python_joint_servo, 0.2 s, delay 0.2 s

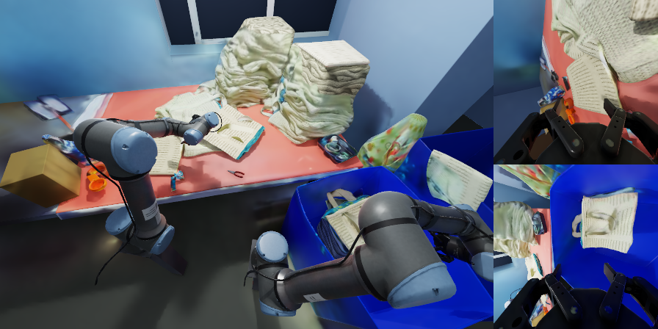R joints -168 -123 -79 -87 131 -28, 166 -907 163, 58 37 -72, -61 -38 -69, 87. L joints -101 -105 -110 -61 145 -4, 521 291 197, 9 81 -58, -14 -57 -81, 87. Camera -233 -245 980, 62 10 -78, 16 -99 0
right.servo_j([-2.936, -2.143, -1.376, -1.519, 2.283, -0.494])
right.gripper.move(0.087)
left.servo_j([-1.757, -1.838, -1.912, -1.070, 2.522, -0.066])
left.gripper.move(0.087)

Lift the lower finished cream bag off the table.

left.servo_j([-1.785, -2.064, -1.984, -1.003, 2.643, -0.384])
